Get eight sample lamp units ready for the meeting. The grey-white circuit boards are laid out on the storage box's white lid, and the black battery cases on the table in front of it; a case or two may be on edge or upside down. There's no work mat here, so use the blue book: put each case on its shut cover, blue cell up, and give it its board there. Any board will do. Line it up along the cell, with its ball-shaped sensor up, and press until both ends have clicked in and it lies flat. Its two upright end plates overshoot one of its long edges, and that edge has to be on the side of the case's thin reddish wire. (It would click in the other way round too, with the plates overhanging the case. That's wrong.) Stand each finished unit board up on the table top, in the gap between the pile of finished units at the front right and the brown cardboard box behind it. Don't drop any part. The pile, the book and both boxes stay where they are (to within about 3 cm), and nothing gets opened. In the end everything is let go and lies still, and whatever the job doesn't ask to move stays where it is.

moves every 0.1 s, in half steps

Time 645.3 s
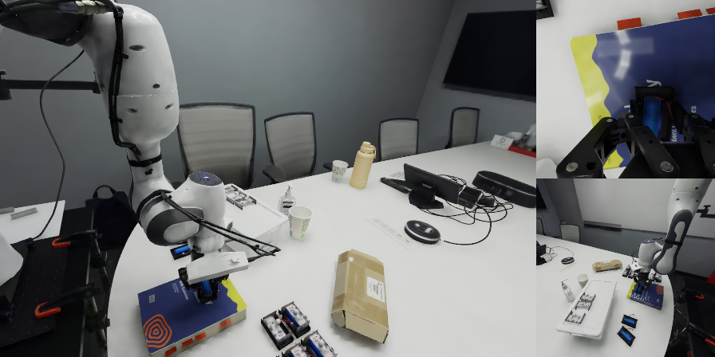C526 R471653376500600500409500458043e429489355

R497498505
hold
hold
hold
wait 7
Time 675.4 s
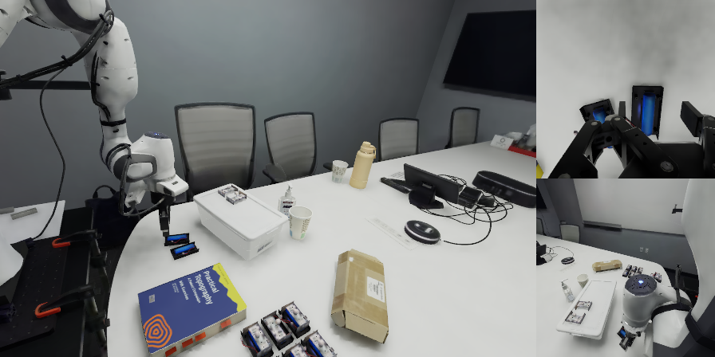C526 R422653438500600499469501595066e395487406

R501506503
R501506503
R501506503
R500506500
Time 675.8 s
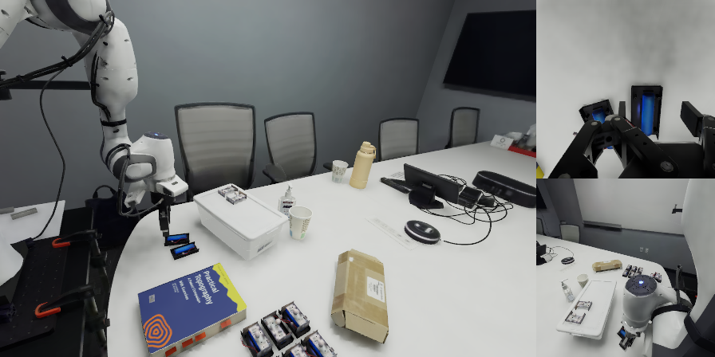C526 R422653439500600500471500596066e395487406

R500504500
hold
hold
hold
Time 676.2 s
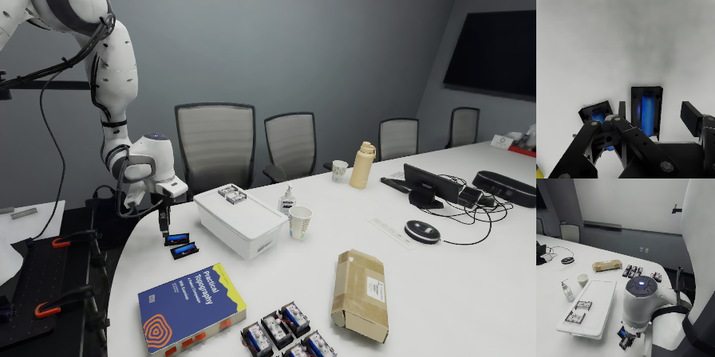C526 R422654439500600500472500596066e395488407

hold
hold
hold
hold
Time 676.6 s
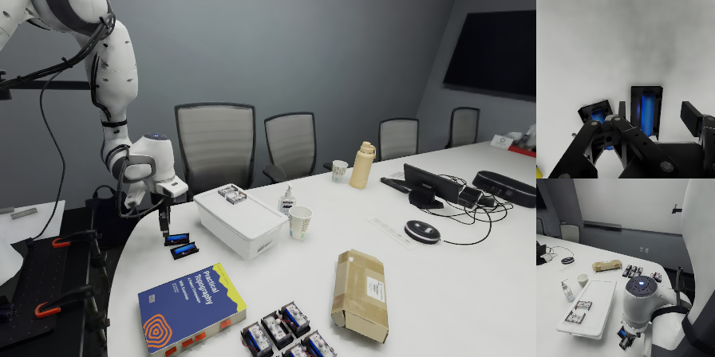C526 R422654439500600500471500596066e395488407

R504518501
R506532502
R508534503
R506540502
R506540502
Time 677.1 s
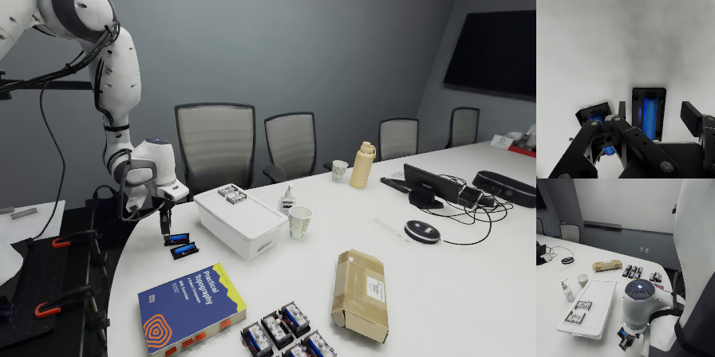C526 R423658439500600500471500596066e396491408

R503536502
R503532502
R502524504
R502520504
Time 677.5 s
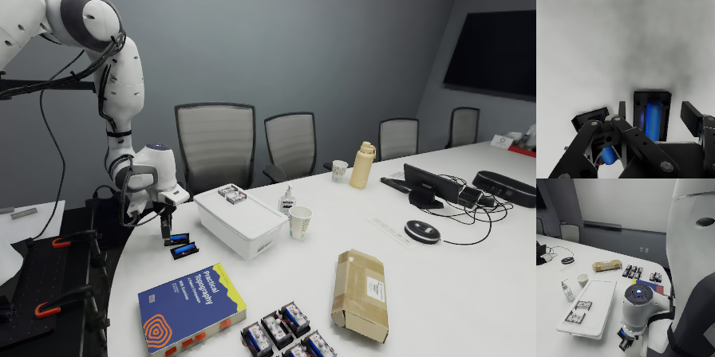C526 R423662438500600499471501596066e398495410

R502520504
R501518503
R500514500
R500508500
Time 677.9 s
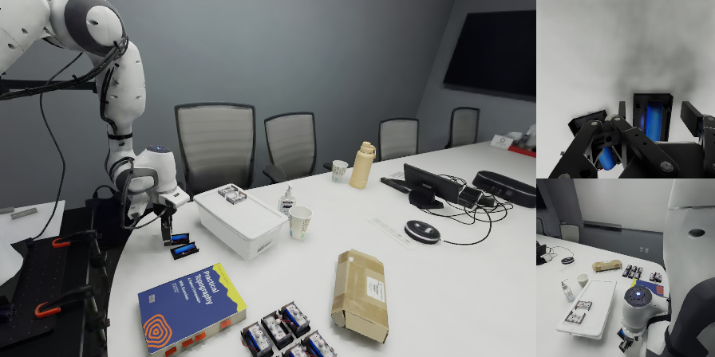C526 R423664439500600499471501596066e399497411

R498502499
R497500498
hold
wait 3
R498500496
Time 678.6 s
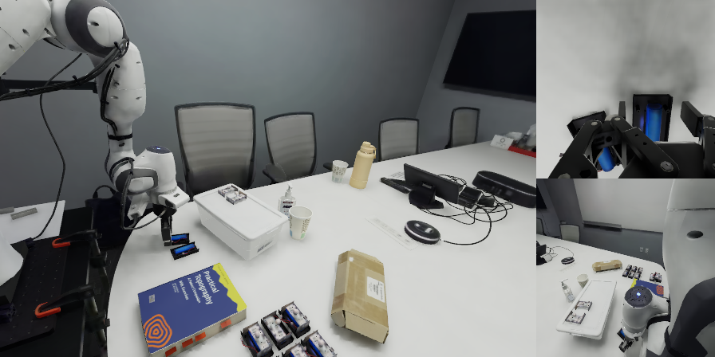C526 R423664439500600500471500596066e399497410

R498500496
R498500496
hold
hold
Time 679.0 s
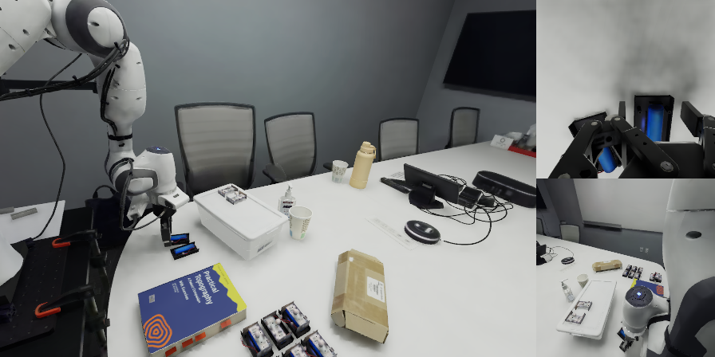C526 R423664438500600500471500596066e399497410

hold
hold
hold
R502498501500500500460
R502496501500500500460
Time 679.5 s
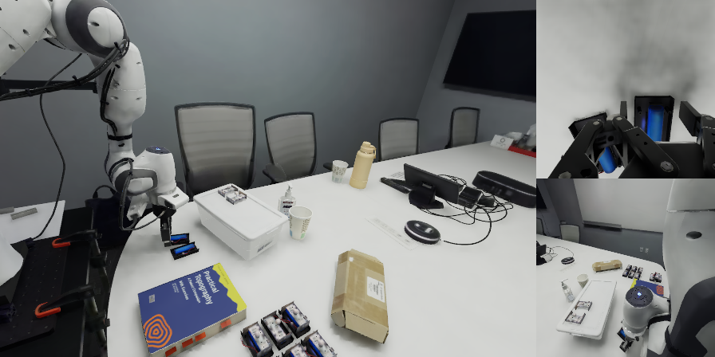C526 R422664438500600500471500596059e399497410

R502496501500500500460
R502496501500500500460
R502496501500500500460
R500498500498500499460
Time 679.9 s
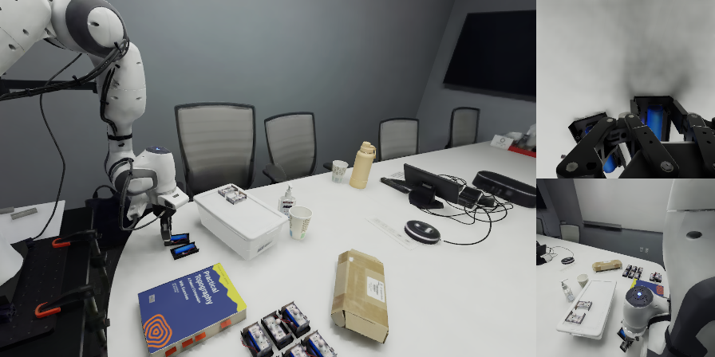C526 R422664438500600500471500596043e399497410

R501474498498500499460
R501450498500500500460
R508424491498506499490
R512404482497510501490
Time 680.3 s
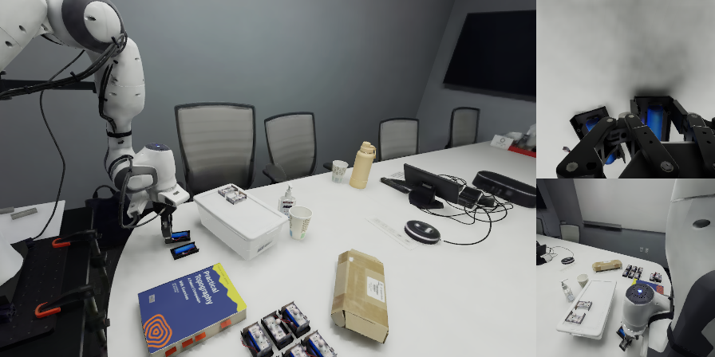C526 R424660439501600501471499596043e398494409

R522400464496522502490
R526402452496534502490
R533420438498546503490
R537438428498552503490
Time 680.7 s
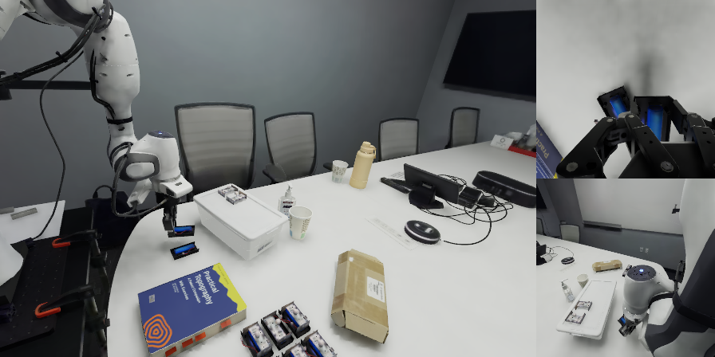C526 R430649433501600500484500599043e397484403

R542458425498556503490
R546470422499558504490
R549480425499560504490
R550484427501562503490
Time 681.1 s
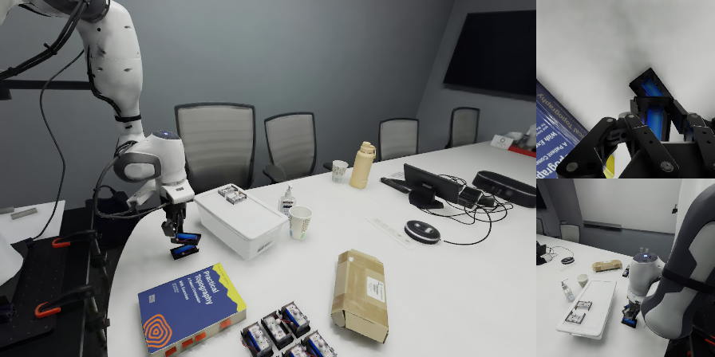C526 R437647422501600499507501600043e399481398

R550484430501562503490
R551486433501562503490
R550484435501562503490
R551484436502562504490
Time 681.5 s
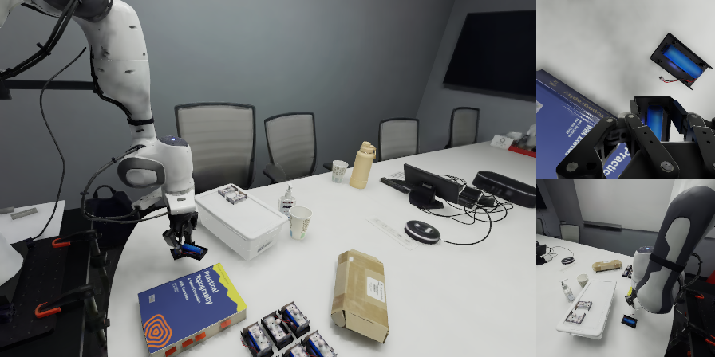C526 R445646411501600499535501594043e404481393

R552486439502560504490
R555486441502560504490
R558488443503562502490
R560492444503562502490
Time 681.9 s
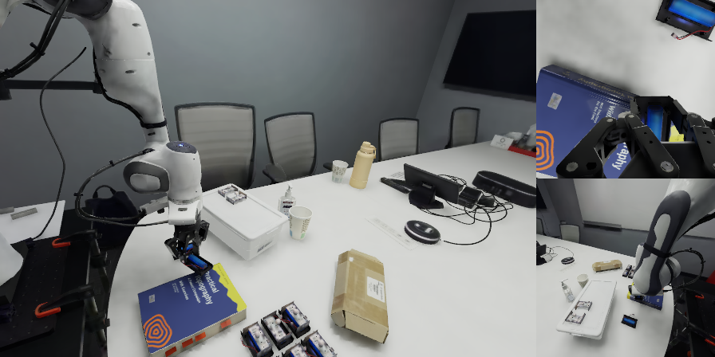C526 R454646398501600498562501579043e408481389

R543494466505546503490
R541500472505542503490
R537506477503538502490
R539510478503538502490
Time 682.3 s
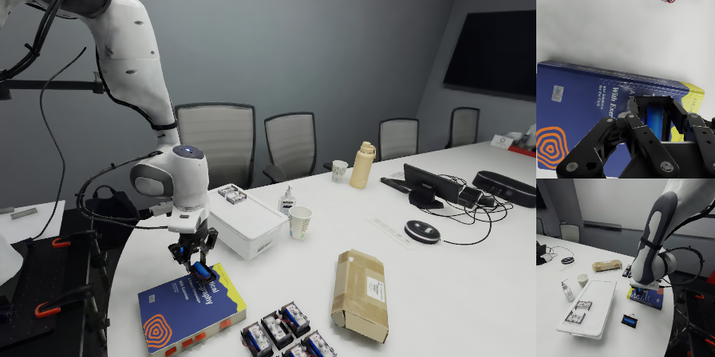C526 R460645391501600499575500566043e411481386

R532512485501530503490
R526520491501524503490
R521526495501520503490
R517530500501518503490
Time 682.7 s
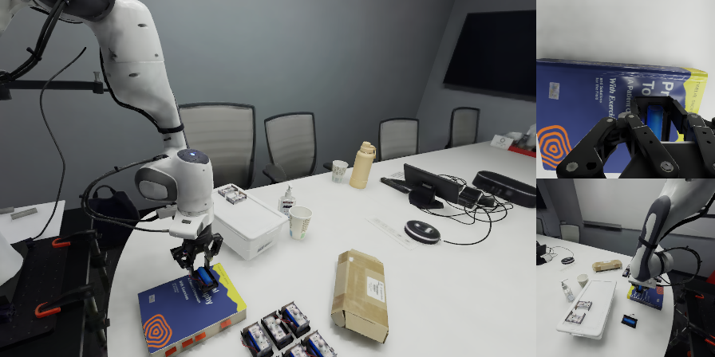C526 R463647388501600499581500559043e413483385

R516530501502516504490
R515528503503516502490
R511528505503512502490
R506528509503510502490
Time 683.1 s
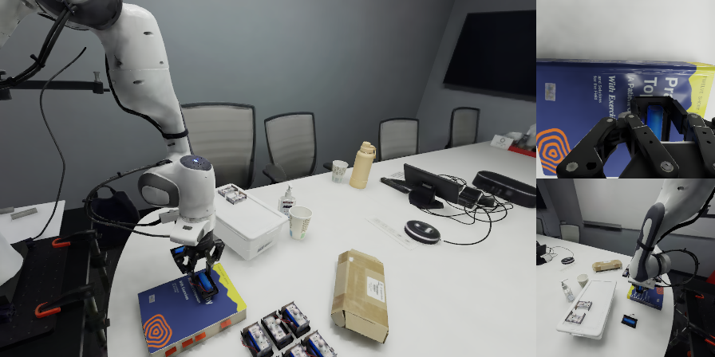C526 R464650386500600499583501556043e415485385

R505526511502508501490
R505520513503508499490
R508514513503506499490
R508510513501506498490
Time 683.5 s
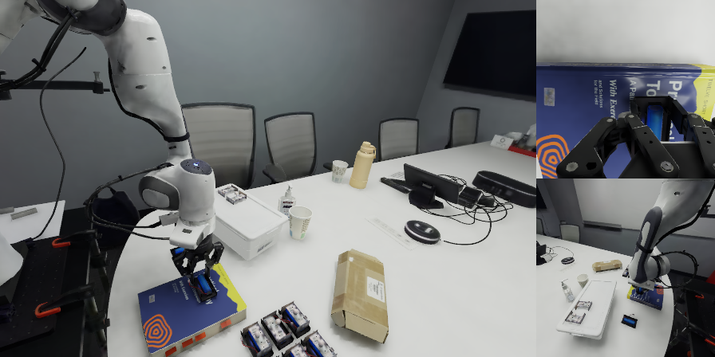C526 R463652387499600499584502555043e417487385

R510506510
R510506510
R508506510
R504506508
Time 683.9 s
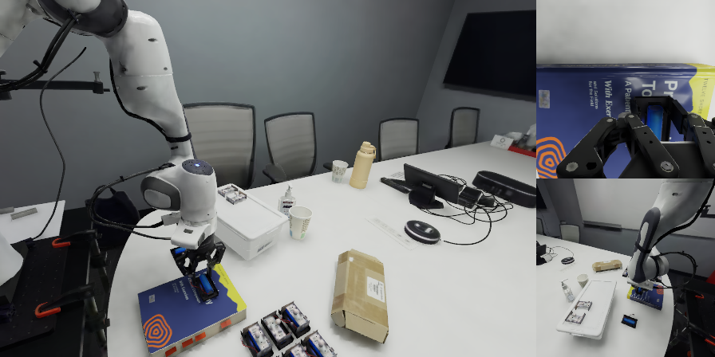C526 R464652387499600499585501553043e417488385

R501504506
hold
hold
hold
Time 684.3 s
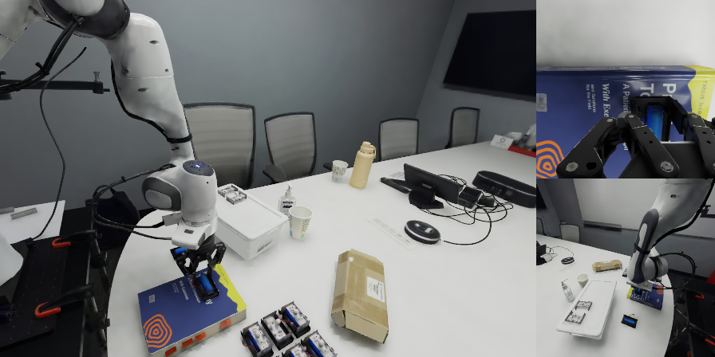C526 R464653388499600499585501553043e417488386

hold
R501496496
R501498496
R501498496
R501498496
